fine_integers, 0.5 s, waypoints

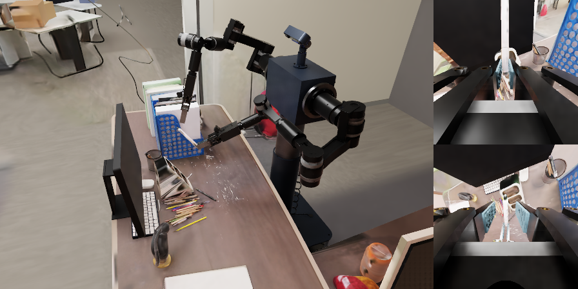R 574 -36 407, 32 22 -92, -29 -90 -32, 36. L 513 27 284, 86 -22 -46, -36 -91 -23, 11. Camera 868 1242 1154, -28 -78 -56, -94 34 0
57388,-3552,40699,-27864,4999,-4054,3614,51300,2658,28419,-25892,6825,-16356,1130

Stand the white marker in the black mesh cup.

57221,-3311,40541,-27876,4986,-4052,3800,51190,2705,29019,-25569,7135,-16448,671
